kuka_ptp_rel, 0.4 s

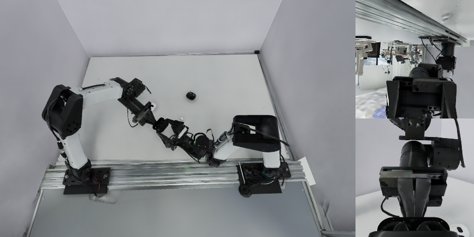R joints 80 115 38 85 28 -3, 156 45 178, 61 79 11, 79 -61 -2, 68. L joints -35 109 74 -58 67 -89, 184 83 154, -56 -73 -39, 80 -60 -4, 0. Camera -197 -12 876, 49 0 -87, -3 -100 -2

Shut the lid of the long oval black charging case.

R: PTP_REL {A1 0.02, A2 -0.02, A3 0.00, A4 -0.02, A5 0.06, A6 -0.15}
R: GRIP(57.3)
L: PTP_REL {A1 -0.12, A2 -1.01, A3 2.13, A4 -3.00, A5 0.03, A6 -0.23}
L: GRIP(0.4)
